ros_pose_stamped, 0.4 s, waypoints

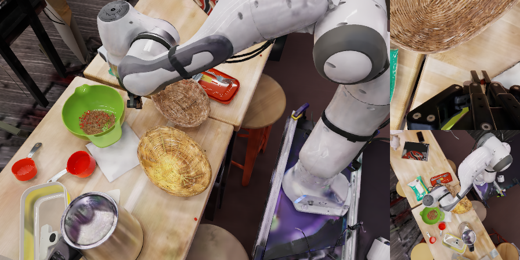R 564 12 78, 1 -2 -100, -31 95 -2, 8. Camera 215 482 848, 17 -49 -86, -95 -33 -1
pose: {position: {x: 0.5642, y: 0.0119, z: 0.0785}, orientation: {x: -0.157, y: 0.988, z: -0.009, w: 0.003}}
gripper: {position: 0.0082}

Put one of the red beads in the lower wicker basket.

pose: {position: {x: 0.5571, y: 0.0146, z: 0.0848}, orientation: {x: -0.164, y: 0.986, z: -0.004, w: -0.002}}
gripper: {position: 0.0000}
